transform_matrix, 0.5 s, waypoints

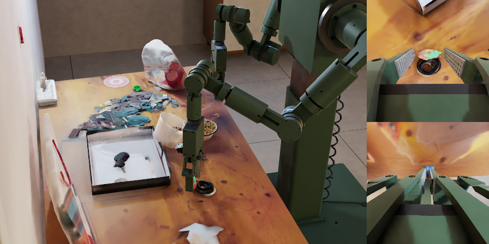R 278 -251 17, 1 1 -100, -6 -100 -1, 7. L 510 289 21, 0 0 -100, -49 -87 0, 66. Camera 867 1697 1106, -19 -84 -51, -97 23 0
right matrix: 0.998 -0.064 0.006 0.278 -0.064 -0.998 0.007 -0.251 0.005 -0.008 -1.000 0.017; gripper: 0.007
left matrix: 0.869 -0.494 0.003 0.510 -0.494 -0.869 -0.003 0.289 0.004 0.001 -1.000 0.021; gripper: 0.066

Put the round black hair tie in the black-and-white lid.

right matrix: 0.998 -0.064 0.005 0.278 -0.064 -0.998 0.007 -0.251 0.004 -0.007 -1.000 0.017; gripper: 0.010
left matrix: 0.870 -0.493 -0.006 0.510 -0.493 -0.870 -0.001 0.290 -0.004 0.004 -1.000 0.019; gripper: 0.039
